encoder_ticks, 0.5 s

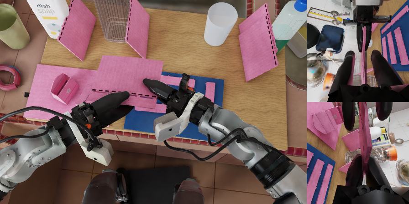R joints -20 -56 31 -13 -20 -17 8, 316 -57 150, 62 77 -12, 27 -7 96, 3. L joints -26 56 -39 -24 19 -11 -12, 277 -6 167, 47 -87 -13, -28 -1 -96, 29. Camera 91 -47 698, 32 -3 -95, -9 -100 0
1825,1415,2403,1896,1823,1860,2134,3,1747,2686,1607,1774,2264,1918,1909,29

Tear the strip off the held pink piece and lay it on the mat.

1826,1415,2403,1896,1823,1862,2134,0,1735,2660,1589,1794,2281,1928,1911,0
